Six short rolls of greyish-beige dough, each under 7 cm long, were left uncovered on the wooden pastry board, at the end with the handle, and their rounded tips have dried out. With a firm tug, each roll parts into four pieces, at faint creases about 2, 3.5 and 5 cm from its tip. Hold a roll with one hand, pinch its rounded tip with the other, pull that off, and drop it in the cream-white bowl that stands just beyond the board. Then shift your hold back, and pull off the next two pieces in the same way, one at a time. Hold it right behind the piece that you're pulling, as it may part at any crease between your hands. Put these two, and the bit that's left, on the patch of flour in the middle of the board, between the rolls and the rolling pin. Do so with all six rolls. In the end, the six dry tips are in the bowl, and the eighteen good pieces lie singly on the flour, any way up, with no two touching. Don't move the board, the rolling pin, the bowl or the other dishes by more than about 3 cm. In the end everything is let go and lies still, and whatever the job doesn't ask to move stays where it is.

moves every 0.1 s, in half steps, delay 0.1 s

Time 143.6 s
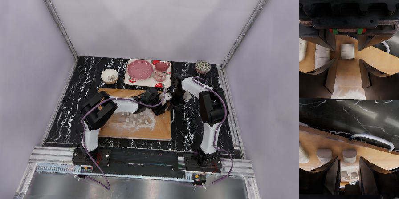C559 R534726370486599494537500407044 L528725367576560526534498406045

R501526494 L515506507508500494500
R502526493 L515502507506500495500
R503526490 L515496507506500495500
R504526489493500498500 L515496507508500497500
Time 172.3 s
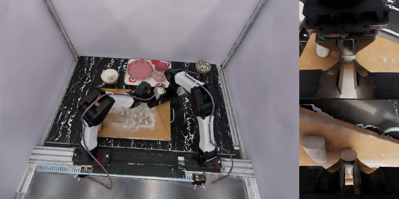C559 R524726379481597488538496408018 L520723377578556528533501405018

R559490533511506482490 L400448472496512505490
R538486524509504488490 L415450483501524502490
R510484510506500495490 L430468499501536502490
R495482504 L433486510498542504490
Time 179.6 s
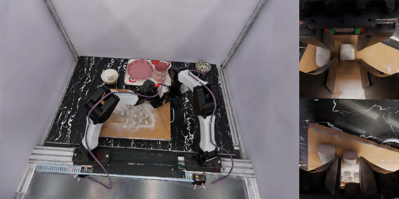C559 R531727384486599494537499407044 L526727380576560526534499406044

R500514497 L508494504505496496500
R499512498 L505494504
R499508498 L504492505
R500508497 L502494503
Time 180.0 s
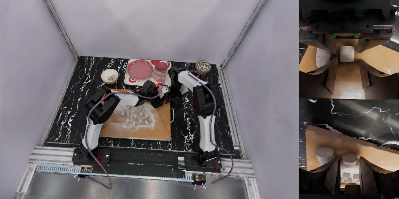C559 R531728384486599494537500407044 L527726381576558529535500406044

R500508497
R500508497
R500508497
R500504497
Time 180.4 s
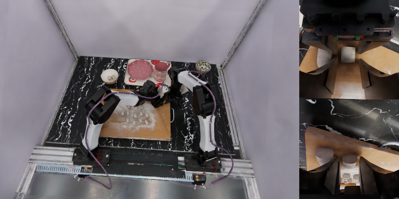C559 R531729383487599494537499407044 L527726381576558529536501407044

hold
hold
hold
R500498500500500500460 L500498500500502500460
R500498500500500500460 L500498500500502500460
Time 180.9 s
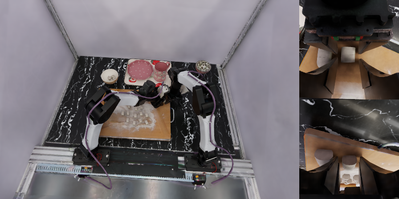C559 R531729383487599493537499407032 L527726381576558529536501407032

R500498500500500500468 L500498500500502500469
R498498501502500499482 L500498497499502498484
R498498501502500499482 L500498497499502498484
R500498503502500499482 L500498497500502500484
R512486506 L480478490
R519474509 L460458482
R523472511 L434448474
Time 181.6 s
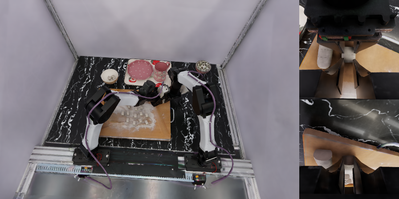C559 R531729382486599492538498407018 L527726381576558530536501407018

R530472517 L418438466
R546478528508500491490 L404438471
R560480538514502482490 L394450474497506500490
R556470536514504482490 L395460475500512500490
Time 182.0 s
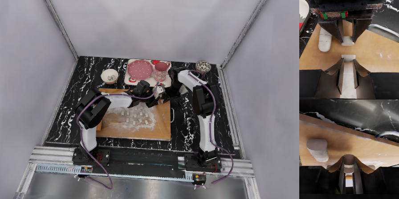C559 R532726382483598489538496407018 L515717375577557529535500406018

R520454520510500490490 L400484479500522500490
R495446506508498494490 L401506476498526504490
R483442497505496496490 L402510478498528504490
R467452485503500498490 L401506476498530501490
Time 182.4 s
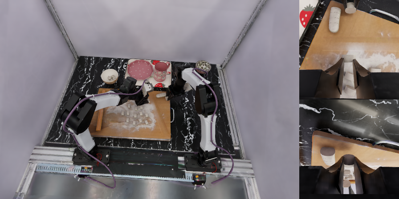C559 R536724385486599491536497407018 L502715375579557524529500404018

R452456478504502499490 L402500475500532500490
R443464473504508499490 L405498473500532500490
R440464469506510498490 L406500470497534500490
R440466469507512500490 L406498467497534500490
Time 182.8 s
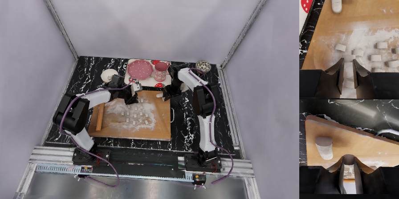C559 R529723382487599490536495407018 L487715375580558516519501402018

R441466474508514501490 L410492472498534497490
R433468473508516501490 L418504476499534496490
R423470470508518501490 L427524472496536495490
R415470466508518501490 L432544465492534496490
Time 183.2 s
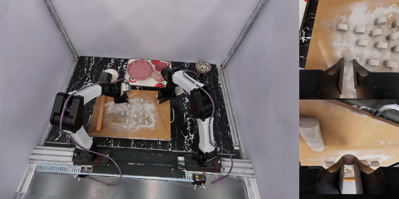C559 R520722376487599490532494406018 L472715375581558508508503400018

R415484466508518501490 L457534465492526496490
R427492472508518501490 L477512469494518495490
R441498481508518501490 L498494477497512492490
R453498490510516503490 L504488485497508492490
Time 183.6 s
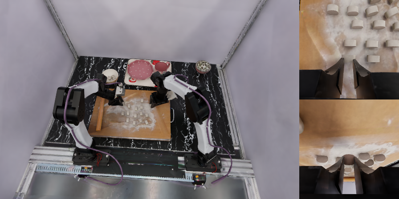C559 R508724369488599490528494404018 L465721373580559498497501400018

R468500501511512502490 L503502488495504494490
R482504506510508503490 L502512489492502493490
R489504508508506501490 L501520492494500495490
R492504509508504501490 L500526490492500496490
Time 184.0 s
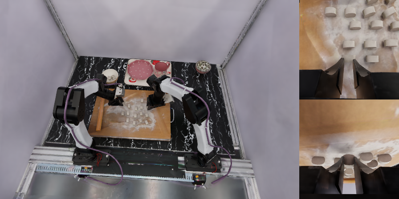C559 R504726368487599492523495403018 L465721372581558496494502400018

R493504508507504500490 L498526491495500496490
R494508505506502501490 L498528491495500496490
R494508502 L499530488494498495490
R494510502 L499530488492498496490
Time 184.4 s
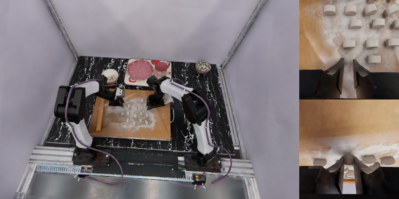C559 R504728368486599494522497403018 L465723372581558496493503400018

R494506502 L498524487492498496490
R494502502 L497516490493498498490
R496502501 L499512488495498496490
R496502498 L498512487493498498490
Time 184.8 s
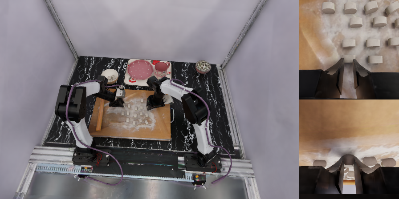C559 R504729369486599494522497403018 L465725373581558496493503400018

R496502498 L498512487493498498490
R498502497 L498510487492498496490
L497510490493498498490
L497506492495498496490
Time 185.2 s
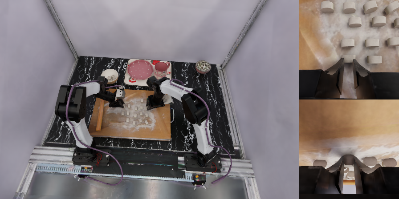C559 R503729368486599495522498402018 L465726372582557496494502400018

L499504496
hold
hold
hold
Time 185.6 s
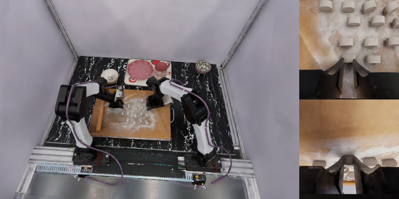C559 R503729368487599495522498402018 L465726371583556495494500400018

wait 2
R500500500500500500522 L500500500500500500523
R500500500500500500522 L500500500500500500523
R500500500500500500520 L500500500500500500521
hold
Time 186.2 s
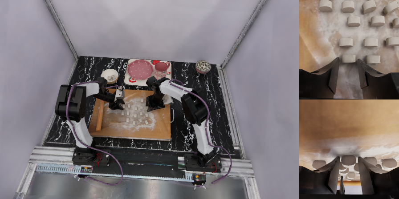C559 R503729368487599495522498402038 L465726371583556495494500400039

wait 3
R505472496 L500470500
R508444491 L500440500
R525420507500498500506 L510416503501498502500
R542394524503496500506 L519394513504496502500
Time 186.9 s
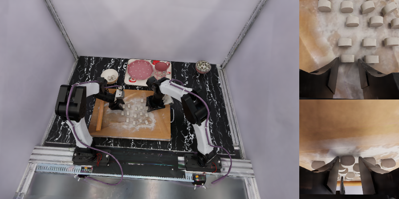C559 R504728367488599492522495402040 L465724370582556494494498400039

R554400552505496504500 L548408524506490501506
R567424567505494504500 L570436528503486500506
R577452570504494502500 L589466529498484501500
R576474566500492500500 L592478541501480502500
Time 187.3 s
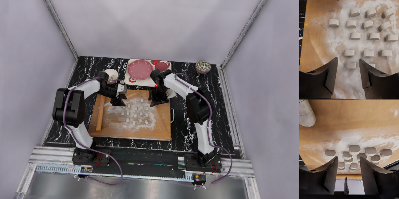C559 R511717376486599496521500402044 L473714372583555497497498400045

R569490561497490500500 L587484550504476505500
R567502560496488498500 L586486556505474506500
R560516555496488498500 L587490558505474506500
R552524551497490500500 L589492564506472505500
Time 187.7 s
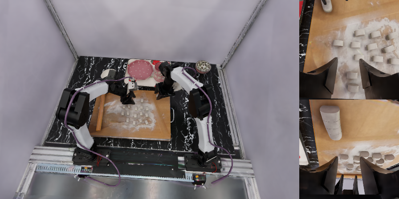C559 R519717385486599497523500403044 L485714375583555500503496400045

R546532548497490500500 L592488571508472504500
R533524531497492500500 L594480577511470502500
R523510521498494501500 L595474579513470501500
R516496508 L590472575514472499500
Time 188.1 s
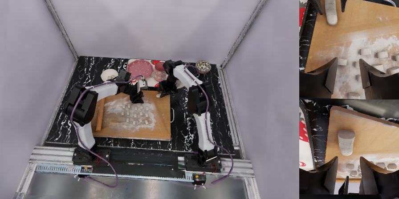C559 R524722392487599495525498403044 L498716379582558505511493401045

R510488507 L569472563514476499500
R510488507 L559480556514478499500
R510488507 L550486550514480499500
R510490507 L550488548514482499500
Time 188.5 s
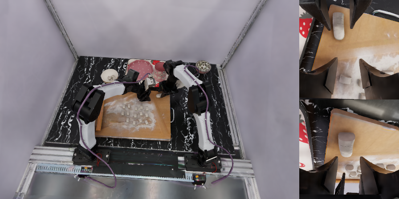C559 R524722392487599495527498404044 L507717384580558511518493402045

R508496504 L548488544516486498500
L544482542516488498500
R499504498 L539476543518488497500
R496504498 L536474543518488497500
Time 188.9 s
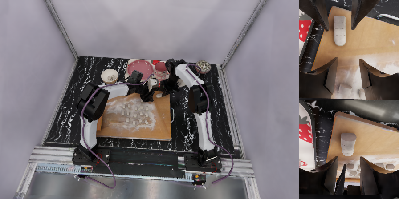C559 R526721393487599495527499404044 L512721385579560513521493402045

R496504498 L537474540518488497500
R497500500 L536476538518490497500
L536474538516490495500
L532472536516492495500
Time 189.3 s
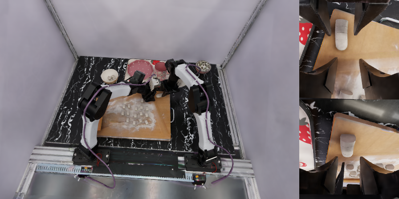C559 R526721393487599494527498404044 L515722386579560514523494403045

L526468535515492497500
L522466533516492495500
L522466533518492497500
L520468530516492498500
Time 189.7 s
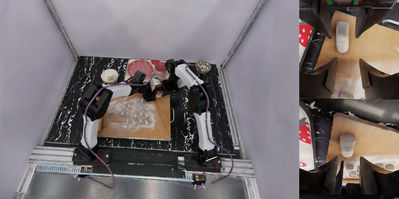C559 R526721393487599494527498404044 L515722387579559515523494403045

L520470527516492498500
L519470526513494498500
L513478521510496497500
L505486514506496498500
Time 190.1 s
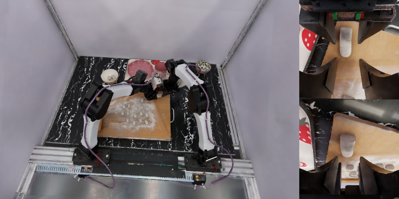C559 R526721393487599494527498404044 L518720390579558519525498403045

L499494506
hold
hold
L498500497
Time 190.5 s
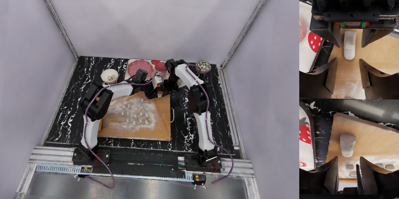C559 R526721393487599494527498404044 L518718391579557522527501404045

L498500497
L498500497
L498500497
L498500497
L499500496
L499500496
L499500496
L498500497
L498500497
L498500497
L499500496
L499502496
R498510501 L509510498500502500500
R497518502 L517518500500504500500
R497524502 L522524503
R500530500 L528528504
R502530496 L526526505
R501532494 L523522508
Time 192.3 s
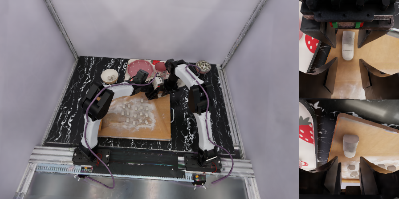C559 R526722394486599497527500404044 L519722390578559520526499403045

R501534494 L519516513
R502540493493500498500 L518516514
R502544493493500498500 L517524513
R502542493493500498500 L515526511
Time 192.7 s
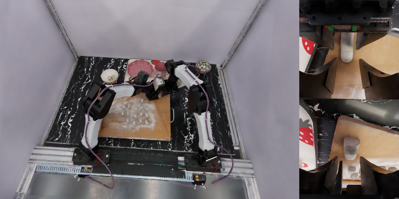C559 R526724394486599496527500404044 L520722391579558521525500403045

R501534492 L514524509
R504526492 L512520506
R503522490 L512516506
R504522489 L511516504
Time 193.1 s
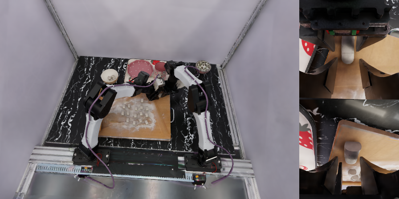C559 R525726395486599496527500404044 L520723391579558521525500403045

R504520489 L511516504
R504520489 L511516504
R503516490 L508516504
R501512494 L508506504
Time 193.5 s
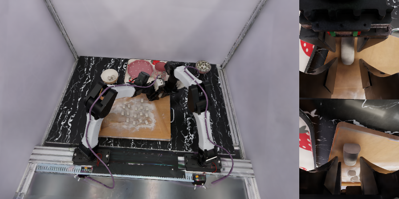C559 R526727394487599495527499404044 L521725391579558521525500403045

R500508497 L506496505
L505492506
L502492506
L501496504
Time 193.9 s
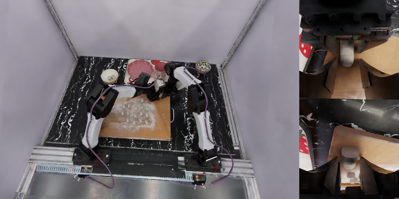C559 R526729394487599494527498404044 L522726391579558520525500403045

hold
hold
hold
R500498500500500500460 L498500501498500501460
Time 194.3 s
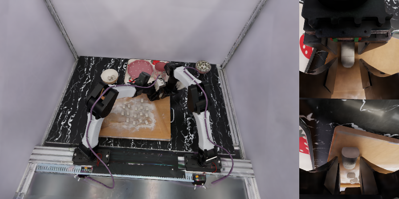C559 R526729394487599494527498404044 L522725392579557521525501403045

R500498500500500500460 L498500501498500501460
R500498500500500500467 L498502501498500501468
R501498502502500499483 L499502498498502501485
R500498503503500500483 L499502498500502500485
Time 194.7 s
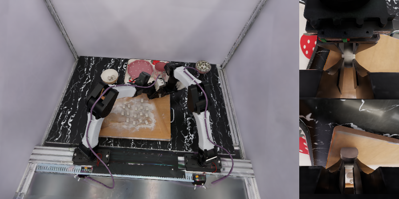C559 R526729393487599494527498404018 L522725392579557521525501403017

R500498503503500500483 L499502498500502500485
R511486504 L477480492
R519472506 L456458488
R523470508 L432446478
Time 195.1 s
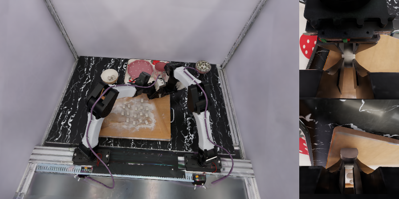C559 R526729393487599494527498404018 L522726392579558521525500403017

R526466508 L410438469
R541470515504500495490 L396432470
R554480522509502486490 L388432473
R561488525509504481490 L388430476
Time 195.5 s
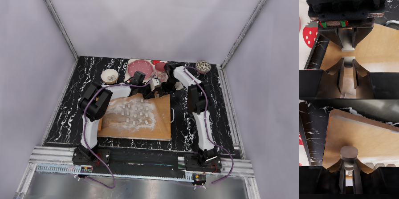C559 R524726392480598491529497404018 L512720389579557520524500403017

R535482514507500490490 L401444481498496501490
R514480505505498494490 L407464482494494502490
R492478499505496496490 L408478500492488503490
R478478494 L407482516492482503490
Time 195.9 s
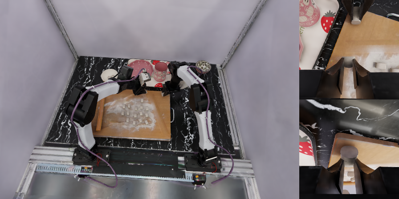C559 R530727395485599493525497403018 L499709391579556525529502404017

R466476490 L412482525494480505490
R467476492 L417474532495478504490
R475476496 L421462541500478503490
R488476501 L422456550502476503490
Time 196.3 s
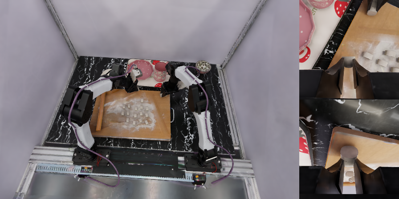C559 R526728393486599492529497404018 L485709397574559532541498409017

R496476505 L419456552502474503490
R496478505 L416464552501472504490
R496480505 L415470550498472504490
R497482502 L412480550496470505490
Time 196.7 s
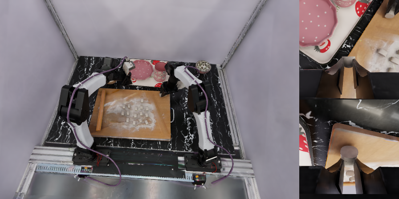C559 R526727393487599493527497404018 L475703405571558541550500413017

R498484501 L412488550494470505490
R497490500 L414500548489470505490
R497496500 L412508550489468505490
L411510551489468505490
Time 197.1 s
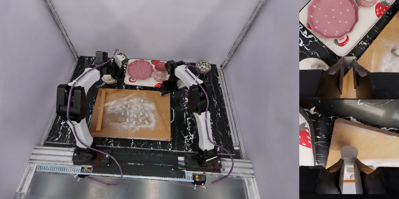C559 R526724393486599495527499404018 L464698415565558550560501420017

R499506498 L411510548491468504490
R500506500 L411510551491468504490
R500504500 L411510551491468504490
R500504500 L411508551491468504490
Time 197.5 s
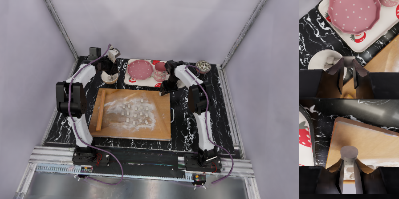C559 R526724393486599495527499404018 L451698425556560558572501430017

R500512500 L417524546492472503490
R501516502 L427538536492478503490
R500522503 L437548526492484503490
R500524503 L448544524495488504490
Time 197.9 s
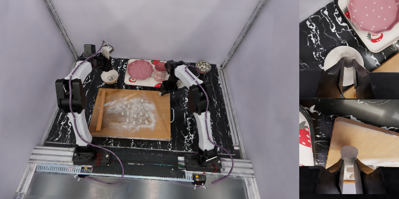C559 R526724393486599495527499404018 L441702431549562561578499438017

R500526500 L463534517498490504490
R500528500 L472524513502492503490
R500530497 L481518511505494504490
R502530496 L482520509504494502490
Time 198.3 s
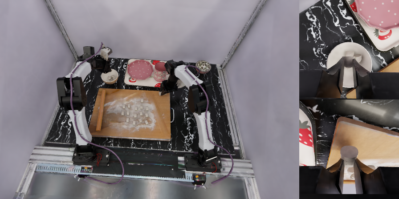C559 R526724394486599496527500404018 L439707433548563561579498439017

R502532493 L482530503
R502532493 L483540497497494502490
R502534493494500499490 L484544495497494502490
R502532493 L484542495497494502490
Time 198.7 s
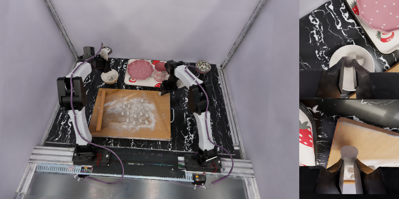C559 R526724394486599496527500404018 L439708434548561563579500439017

R502532493 L484534495497494502490
R504532492494500499490 L482526496497494502490
R504532492493500498490 L484522495497494502490
R502528493494500499490 L484520495497494502490
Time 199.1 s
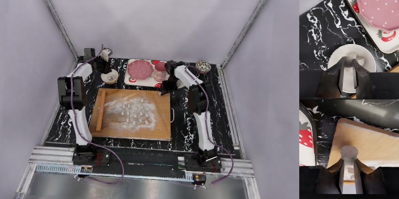C559 R526725394486599496527500404018 L439710434548562562579500439017

R502522496 L484520495497494502490
R502520496 L484522495497494502490
R502518496 L484520495
R500510497 L488512497
